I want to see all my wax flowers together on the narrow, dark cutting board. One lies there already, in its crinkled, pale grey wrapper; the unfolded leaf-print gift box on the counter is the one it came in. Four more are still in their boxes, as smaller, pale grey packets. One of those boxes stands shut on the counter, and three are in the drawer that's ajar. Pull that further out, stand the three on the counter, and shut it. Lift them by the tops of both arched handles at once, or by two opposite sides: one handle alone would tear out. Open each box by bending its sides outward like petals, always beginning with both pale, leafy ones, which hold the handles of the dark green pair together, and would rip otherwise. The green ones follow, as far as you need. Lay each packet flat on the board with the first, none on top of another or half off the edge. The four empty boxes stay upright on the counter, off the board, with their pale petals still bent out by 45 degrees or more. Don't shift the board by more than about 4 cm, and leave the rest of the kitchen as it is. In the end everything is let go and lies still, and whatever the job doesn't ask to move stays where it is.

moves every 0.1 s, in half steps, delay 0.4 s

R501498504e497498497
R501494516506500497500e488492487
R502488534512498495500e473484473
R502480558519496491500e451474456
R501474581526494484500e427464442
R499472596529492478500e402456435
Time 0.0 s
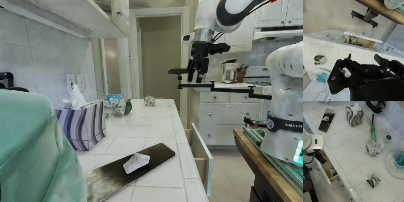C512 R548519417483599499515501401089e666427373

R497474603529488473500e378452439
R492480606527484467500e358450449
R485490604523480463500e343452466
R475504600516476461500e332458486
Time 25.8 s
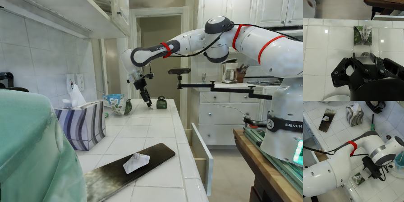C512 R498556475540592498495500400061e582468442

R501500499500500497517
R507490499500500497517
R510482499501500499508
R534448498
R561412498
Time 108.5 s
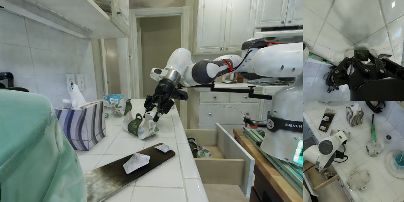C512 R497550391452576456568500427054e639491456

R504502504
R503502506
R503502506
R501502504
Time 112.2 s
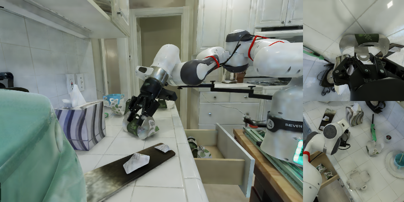C512 R482548377458582460569500427053e612478454

R497508506541502456490
R501506510530502467490
R502506511530502467490
R507512513530504464490
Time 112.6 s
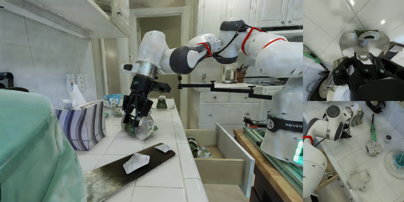C512 R479549374478595479569500428053e596466447

R509514516522504468490
R508512512521502470490
R511514512520502471490
R516514515517502474490
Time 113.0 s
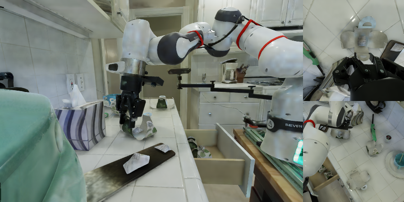C512 R478549373489599492569502428053e586459439

R518512513514502476490
R521512514509502481517
R523512516508502482517
R526512517503502483517
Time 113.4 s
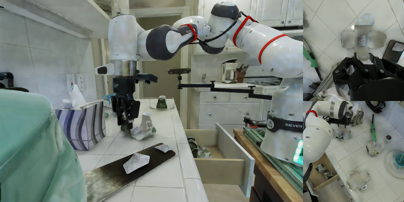C512 R476549372497600502569503428053e578457433

R528514515502502485508
R529514514502502485500
R531514513502502485500
R524512511500500489500
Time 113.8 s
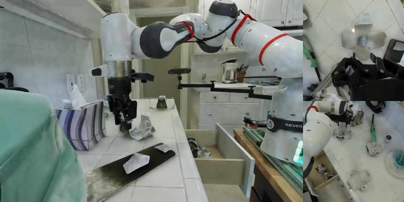C512 R475549372500600505569504428070e575456430

R514506506502498493500
R507502505
hold
hold
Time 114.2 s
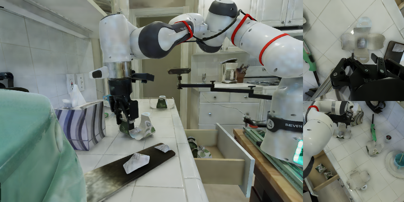C512 R478551373505600506568501426070e575456429

hold
hold
hold
hold
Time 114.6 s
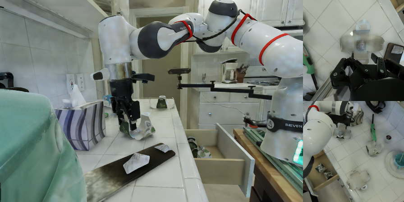C512 R478551374507600506568500427070e575456429

R499464499494500505500
R497428497490500510500
R507412507488508514500
R519412523488516514500
R541446544493526510500
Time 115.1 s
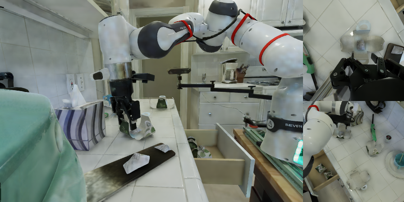C512 R478551374507600506569500427070e576455429

R556478555495536507500
R548496537497564506500
R532500517497588506500
R517498501500606506493
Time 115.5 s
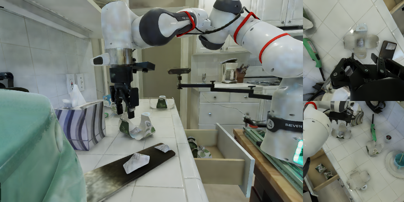C512 R478538376502600501565500424070e581452431

R509494495501614507493
R506494497503618506493
R504496502504618504500
R504498507504620504494e520458471
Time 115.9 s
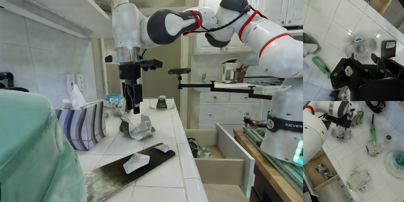C512 R484539381503600499526498403065e588448433

R504498507504620504500e520458471
R504520504504594504500
R506542503501568504500
R506560503501544504500
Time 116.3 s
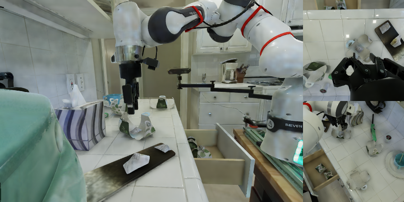C512 R484538380503600499475500403060e589444430

R503568497498530504500
R502566493498518504500
R499564493500510506500
R498562491501506504500
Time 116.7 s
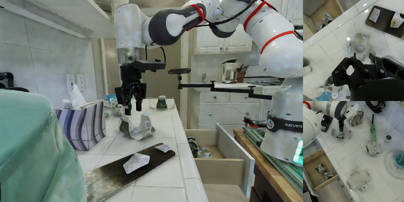C512 R484543382502600500438501422057e588441427

R498560489500504506500
R498554486500502506500
R498550483497502506500
R498538480497502506495
